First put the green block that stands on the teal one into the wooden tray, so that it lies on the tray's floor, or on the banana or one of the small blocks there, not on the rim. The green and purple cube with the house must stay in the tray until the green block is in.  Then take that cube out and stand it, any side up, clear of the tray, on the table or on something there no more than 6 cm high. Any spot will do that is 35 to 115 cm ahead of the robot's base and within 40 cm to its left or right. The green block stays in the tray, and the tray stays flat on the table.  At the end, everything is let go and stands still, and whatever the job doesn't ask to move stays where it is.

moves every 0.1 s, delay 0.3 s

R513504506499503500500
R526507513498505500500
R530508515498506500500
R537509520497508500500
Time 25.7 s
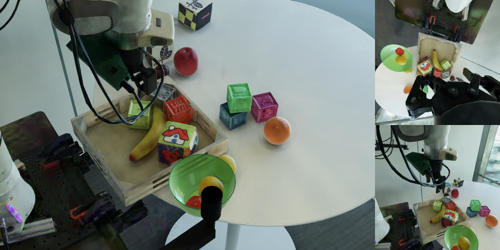C549 R467697450489598519428479566088e368599392

R543510524497510500500
R547511526496512500500
R550511527496513501500
R551512528496514501500
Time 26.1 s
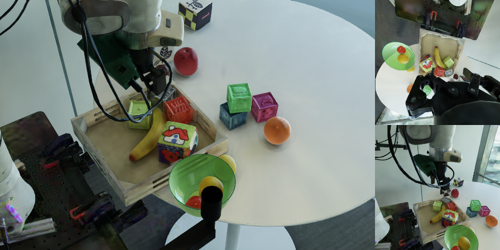C549 R474699453492598517432482571088e375596397

R552512528496514501500
R552513528495515500500
R552513528495516500500
R552513528495516500500
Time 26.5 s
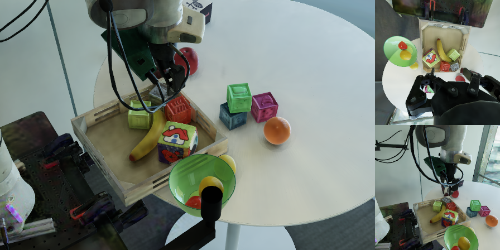C549 R487703459494599514442485580088e387594406

R552514528496516500500
R552514527496516500500
R552515527496515499500
R551517527496515499500
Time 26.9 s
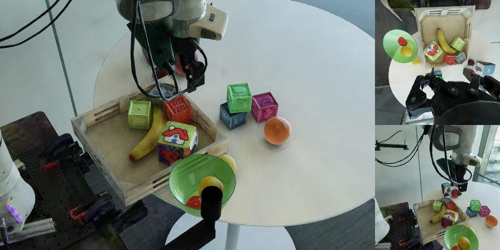C549 R499707465497599509454490588088e400594416

R551519527495514499500
R550520526495514499500
R549522524495513499500
R545523521496511499500
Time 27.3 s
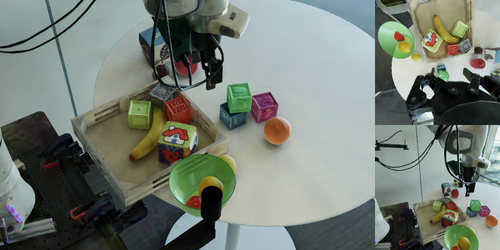C549 R512711472498600506467494594088e412597425

R540521518496509499500
R534518515497508499500
R528514513498506499500
R523511511499504499500
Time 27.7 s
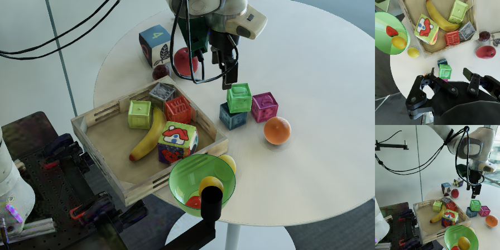C549 R522718477499600502478498597088e422602433

R519509510499503499500
R516507509
R515506508
R514506508
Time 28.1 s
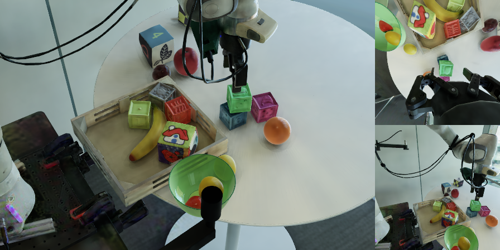C549 R528723480499600500482500598088e428606437

R513506508
R512505507
R510503507
R509501506
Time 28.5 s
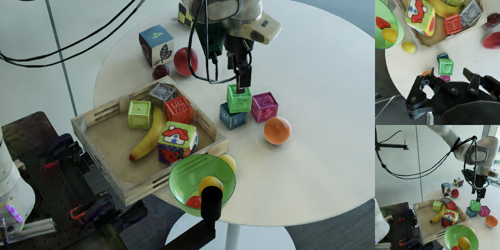C549 R530725481499600499482501598088e430608439

R507500506
R507499505
R506499505
R506499505
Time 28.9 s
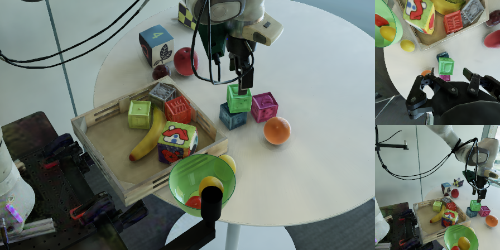C549 R531726481499600499482501598088e431609440

R505499504
R503500503
R502500501
hold
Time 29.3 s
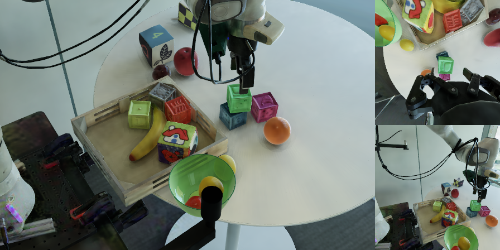C549 R532726482500600499483500599088e432610440

hold
hold
hold
R498507495
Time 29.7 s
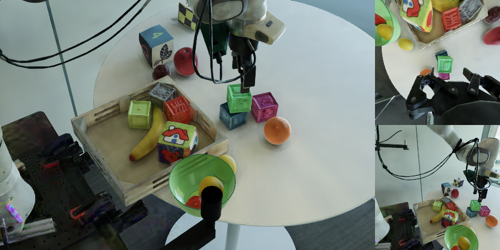C549 R533726482500600500484500599088e433610440

R497515490500501500500
R497522491
R495525492
R495523495
R495516498
R495512499
R495510499
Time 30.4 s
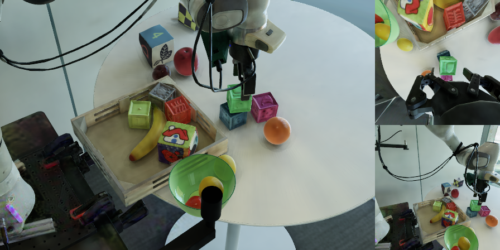C549 R534732480500600500485500599088e434612441

R495510499
R494510499
R494511499
R494511499
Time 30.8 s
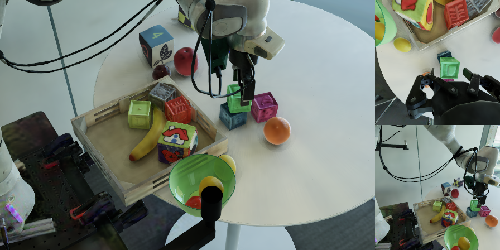C549 R534736480500600499486501599088e435613442

R495508499
R495505498
R495502498
R495501499
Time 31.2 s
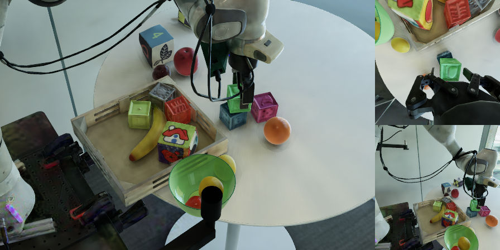C549 R534739480500600499486501599088e436614443

R495500499
R495500499
R495500498
R495499498
R496498498
R497497499
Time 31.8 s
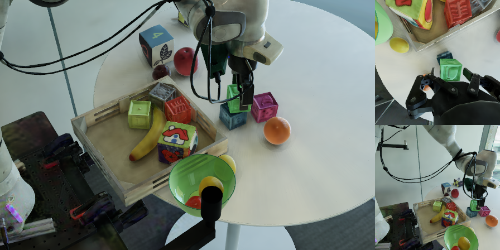C549 R533739480500600499485501599088e437614443

R497496500
R498496500
R499498500
hold
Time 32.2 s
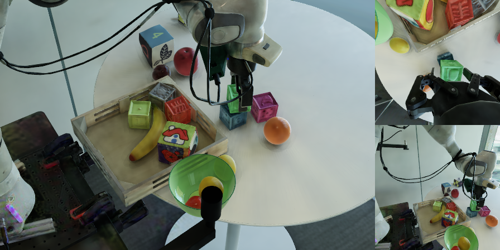C549 R533740480500600500484500599088e436614442

hold
hold
hold
hold
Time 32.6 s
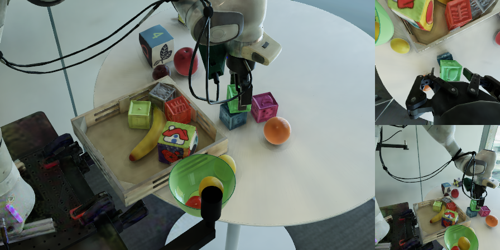C549 R532739480500600500484500599088e436613442

hold
R501501500500500500460
R501501500500500500460
R501501500500500500460
R501501501500500500460
R501501501500500500460
R501501501500500500460
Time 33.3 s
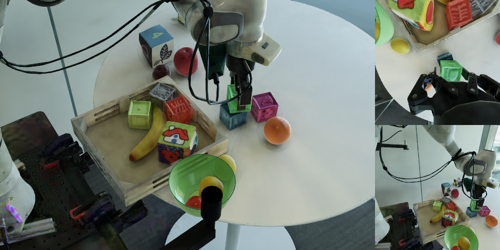C549 R532739480500600500484500599067e436613442

R501501500500500500460
R501501500500500500460
R501501500500500500460
hold
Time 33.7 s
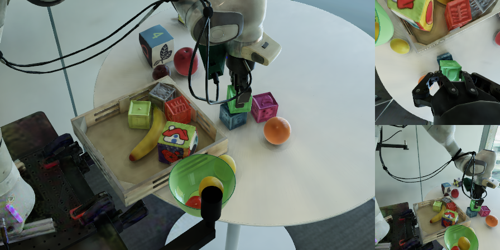C549 R532739480500600500484500599049e436613442

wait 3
R501489500
R501477500
R495463498
R487451496
R486457494
R486469493
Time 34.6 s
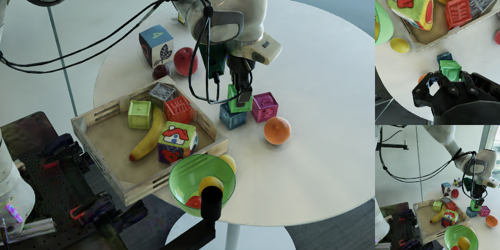C549 R533737481501600501484499599049e435612441

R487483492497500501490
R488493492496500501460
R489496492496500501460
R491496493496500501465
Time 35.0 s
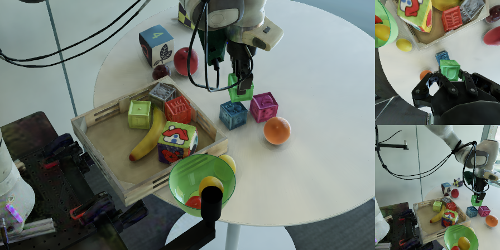C549 R532727481501600503484497599044e431609439

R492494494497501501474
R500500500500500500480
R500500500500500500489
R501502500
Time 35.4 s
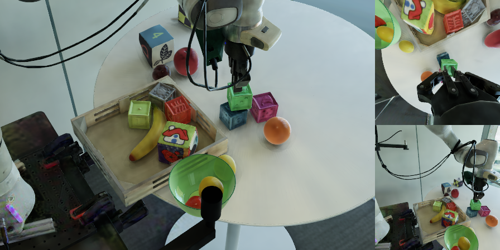C549 R530727480500600500483500599011e431608439

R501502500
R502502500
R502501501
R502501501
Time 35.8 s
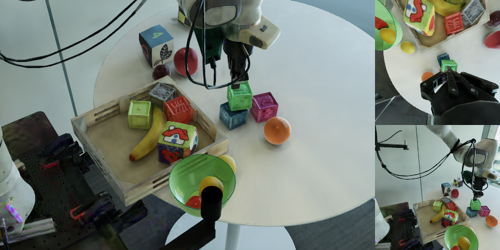C549 R530727480500600500483500599000e430608439

R502501501500500500540
R502501501500500500540
R502501501500500500540
R502501501500500500540
R502501501500500500540
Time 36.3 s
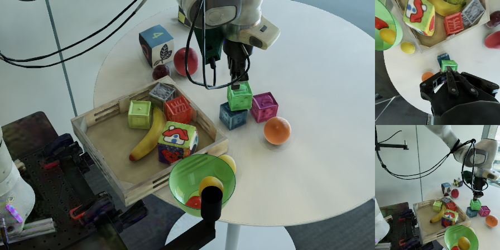C549 R530727479500600500484500599011e430608439

R502501501500500500540
R502501501500500500540
R502501501500500500540
R502501501500500500534
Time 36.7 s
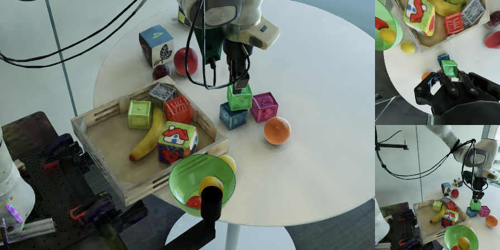C549 R530727479500600500484500599045e430608439

R502501501500500500526
R502501501500500500517
R502501501500500500509
R502501501
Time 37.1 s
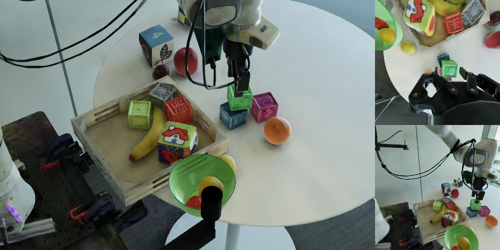C549 R530727479500600500484500599079e430608439

hold
hold
hold
hold
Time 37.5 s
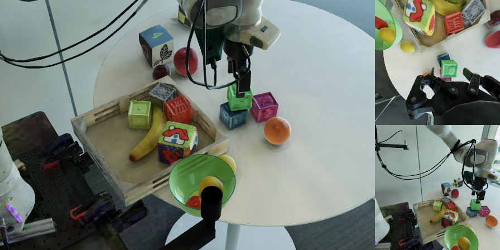C549 R530727480500600500483500599088e431608439

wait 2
R504506504500499500500
R510513508
R510513508
R508518508
R506520507
R504519507501498500500
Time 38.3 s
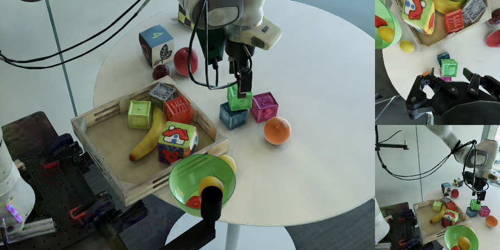C549 R532729480500600499483501599088e432610440

R504515507
R504513506502499499500
R504511506503499499500
R503511505503499499500
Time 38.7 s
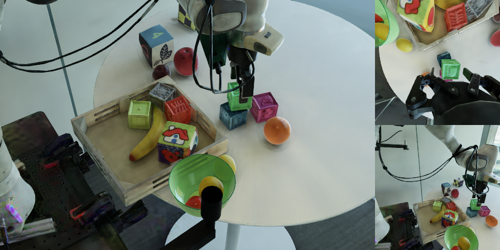C549 R532734481499600498483502598088e435612442

R503511505503499499500
R503511505503499498500
R503510505503499498500
R502507505503499499500
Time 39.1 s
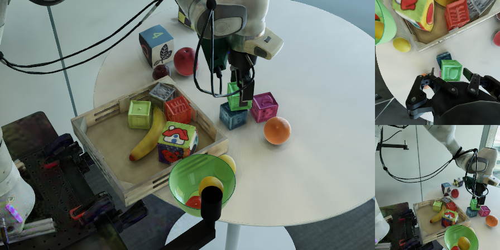C549 R533737481499600498483502598088e436614443

R501505504
R501502504
R502501504503499499500
R502501504502499499500
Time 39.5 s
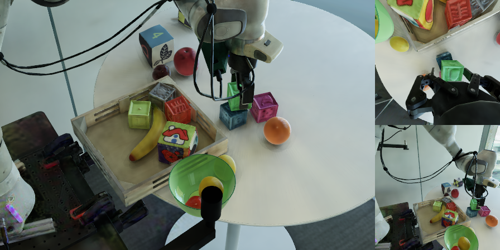C549 R533740481499600498483502598088e437615444

R502501504502499499500
R501501503
R501501502
hold
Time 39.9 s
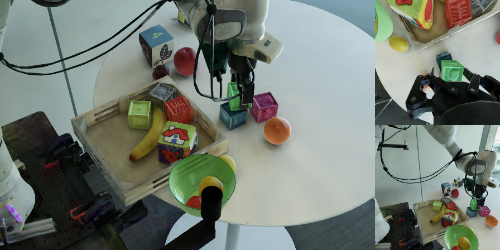C549 R533740482499600499482501598088e437615444

hold
hold
hold
hold
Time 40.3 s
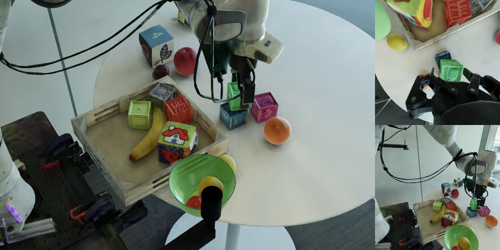C549 R534740482500600500482500598088e437615443

R499500500500500500460
R499500499500500500460
R499500499500500500460
R499500499500500500460
R499500499500500500460
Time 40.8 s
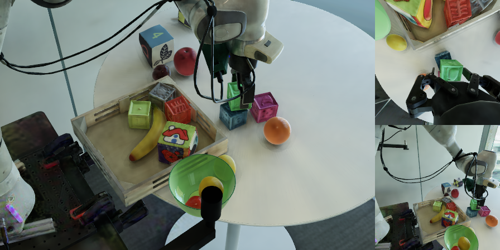C549 R534740482500600500482500598072e437615443

R499500499500500500460
R499500499500500500460
R498500499500500500460
R498500499500500500460
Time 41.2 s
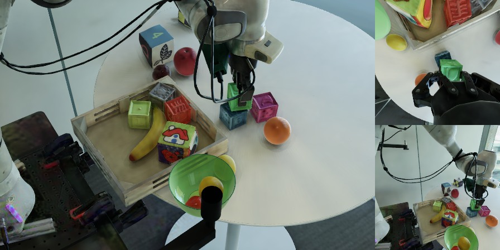C549 R534740482500600500482500598049e437615443

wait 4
R498487499
R498475499
R494461498
R488449496
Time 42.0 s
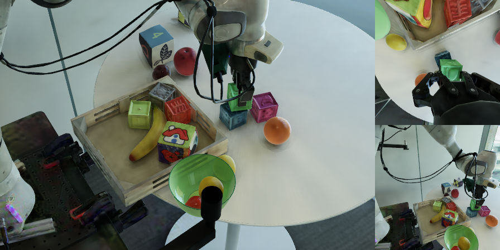C549 R534740482500600500482500598049e437614443

R488457494
R489470494
R492484493
R494493494497500501490
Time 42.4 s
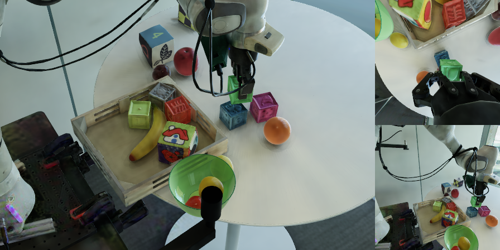C549 R533730483501600502482498598049e434612441

R496496495497500501490
R497496495497500501490
R498494497
R499494498
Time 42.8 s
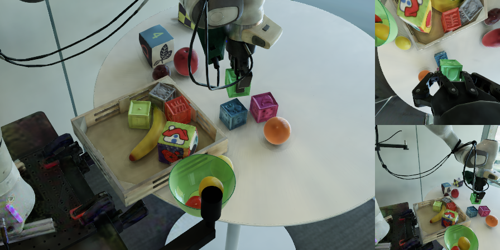C549 R531728482500600503482497598049e431609439

R501495500
R502497501
R502499501
R502501501
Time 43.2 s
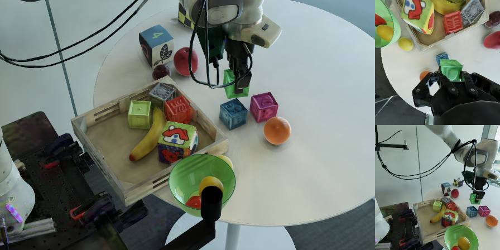C549 R530727481500600501481499598049e431609439

R502501501
R502501501
R502501501
R502501501
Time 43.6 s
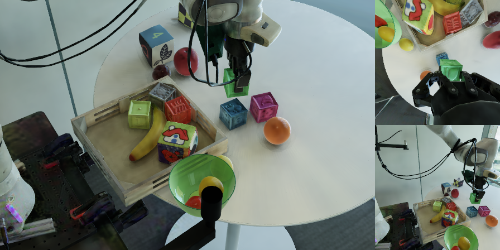C549 R530726481500600500482499598049e430608439

R502502501
R502502500
R501502500
R487502496
R473502492
R466501490
R456498488
R450494486
R445493484502500497490
R455493486502500497490
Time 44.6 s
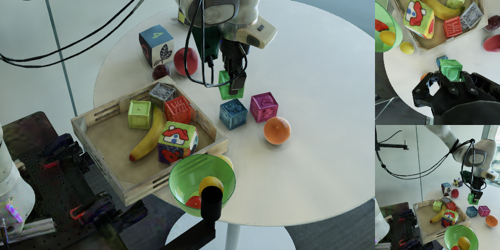C549 R525728480497600499482501598049e428607438

R453494486502500497490
R452495485502500497490
R448496484502499497490
R457496487503499497490
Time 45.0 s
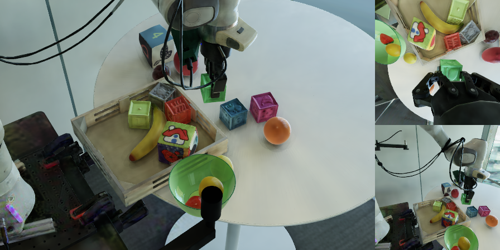C549 R513727477497600498482501598049e420602434

R455495487503500497490
R453495486503500497490
R448495485503500497490
R456496489503500497490
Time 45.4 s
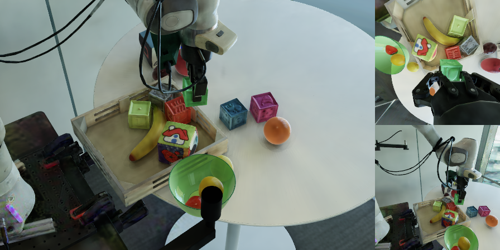C549 R502727473497600498482502598049e413598428

R454495489503500496490
R453496488503499496490
R448496487503499497490
R457496490503499497490
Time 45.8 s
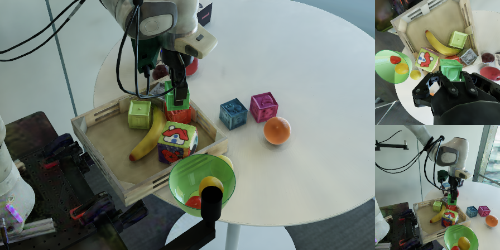C549 R491726469497600497482502598049e405595422

R455496490504500496490
R453496490504500496490
R448497488503500496490
R458497490503499496490
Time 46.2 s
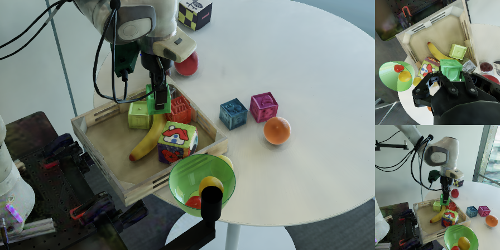C549 R479726466497600497482502598049e397593415

R457501490503499496490
R456506489503499497490
R452511487503500497490
R462509490503500496490
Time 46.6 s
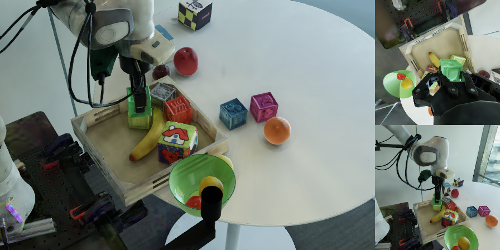C549 R468726463497600497482502598049e388593408

R471520492503500496490
R478530495503499496490
R481540495503499497490
R486533497502500497490
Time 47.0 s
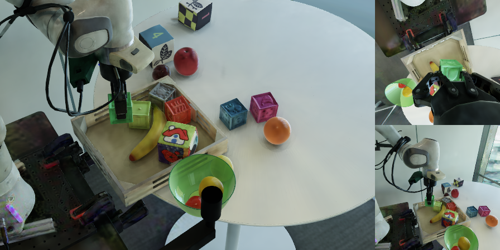C549 R457729460497600498482502598049e383594404

R490533498
R495530501
R497530501
R497528501
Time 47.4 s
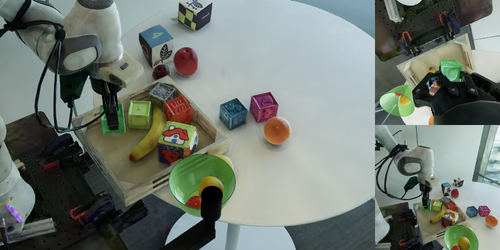C549 R453738458499600499482500598049e385593406

R497523501
R497520501
R497516502
R497514502
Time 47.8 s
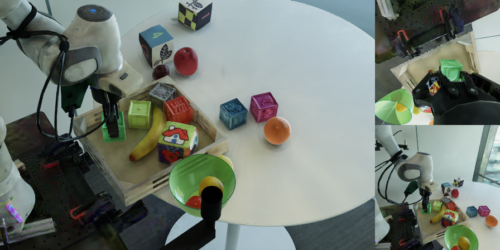C549 R453745458499600499482501598049e392593412

R497513502
R498513502
R498513502
R498510502
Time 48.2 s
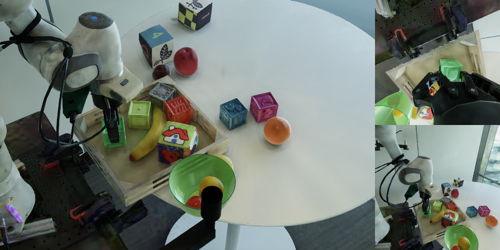C549 R453748458499600499482501598049e396593416

R498507503
R498504503
R499503503
R499502503
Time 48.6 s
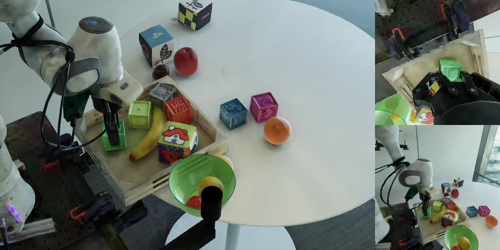C549 R452751458499600498482501598049e398593418

R499502503
R498502502
R497501500
R497501499
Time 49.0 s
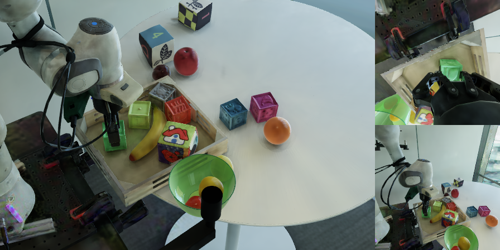C549 R453751459500600499482501598049e399594419

R497500499
R497500499
R497500499
R497500499
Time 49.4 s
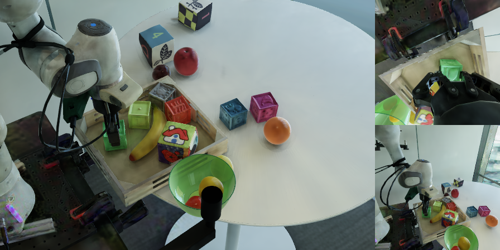C549 R453752459500600500483500599049e400594420

R497500499
R497500499
R498500499
R498500498
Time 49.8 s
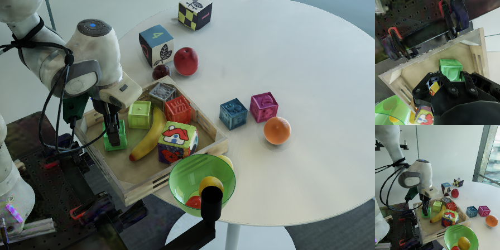C549 R453752459501600500482500598049e400594419

R499500498
R499500498
R499500498
hold
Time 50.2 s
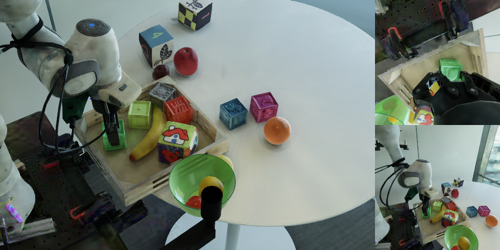C549 R452752459501600500482500598049e399594419

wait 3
R501499499500500501540
R501499499500500501540
R501498499500500500540
R502496500500499500532
R505477502500499500524
